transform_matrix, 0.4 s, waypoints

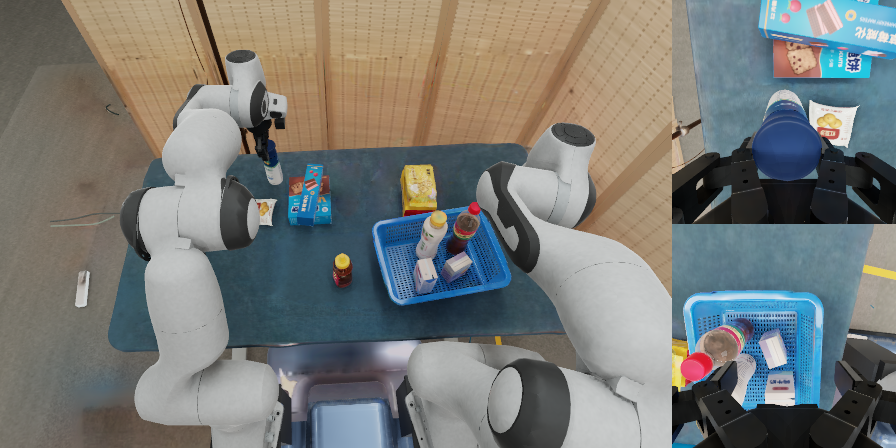R 327 -411 297, 0 0 -100, -99 -11 0, 85. L 699 193 217, 1 0 -100, -100 1 -1, 42. Camera -121 2 1122, 51 -1 -86, -6 -100 -2
right matrix: 0.112 -0.994 0.003 0.327 -0.994 -0.112 -0.002 -0.411 0.003 -0.003 -1.000 0.297; gripper: 0.085
left matrix: -0.010 -1.000 0.006 0.699 -1.000 0.010 0.003 0.193 -0.003 -0.006 -1.000 0.217; gripper: 0.042

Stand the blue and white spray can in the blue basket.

left matrix: 0.002 -1.000 0.000 0.664 -1.000 -0.002 0.005 0.148 -0.005 0.000 -1.000 0.302; gripper: 0.002
